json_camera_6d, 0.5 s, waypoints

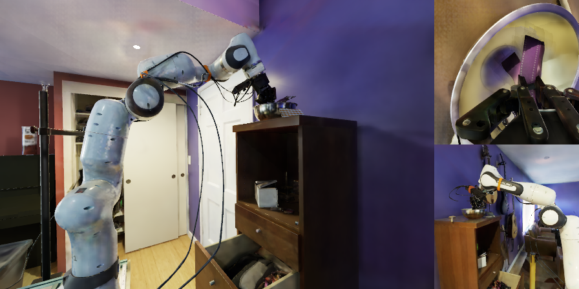R 260 -165 802, 50 84 22, 70 -54 47, 15. Camera 511, -1 -100 0
{"arm": {"position": [0.260, -0.165, 0.802], "rotation": [-0.513, 0.083, 0.854, 0.698, -0.538, 0.472], "gripper": 0.015}}

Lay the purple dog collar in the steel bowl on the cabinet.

{"arm": {"position": [0.264, -0.162, 0.806], "rotation": [-0.518, 0.072, 0.853, 0.703, -0.532, 0.472], "gripper": 0.000}}
